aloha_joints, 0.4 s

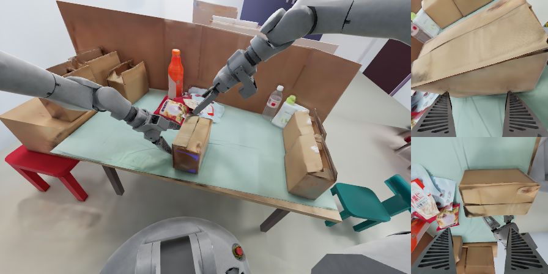R joints 74 -57 -127 -100 -101 38 -33, 587 -136 247, 27 50 -82, -88 48 0, 118. L joints -47 23 144 -69 -47 -30 -23, 571 -48 55, 10 -68 -73, -80 38 -47, 119. Base. Head -15 45. Camera 45 11 603, 68 -24 -69, -22 -97 12
[-0.824, 0.403, 2.510, -1.197, -0.825, -0.517, -0.393, 0.99, 1.287, -0.998, -2.220, -1.740, -1.766, 0.670, -0.584, 0.99, 0.000, 0.000, 0.000, -0.255, 0.781]

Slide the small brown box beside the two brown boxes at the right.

[-0.847, 0.389, 2.511, -1.273, -0.831, -0.449, -0.343, 1.00, 1.287, -0.998, -2.220, -1.740, -1.766, 0.670, -0.584, 1.00, 0.000, 0.000, 0.000, -0.255, 0.780]
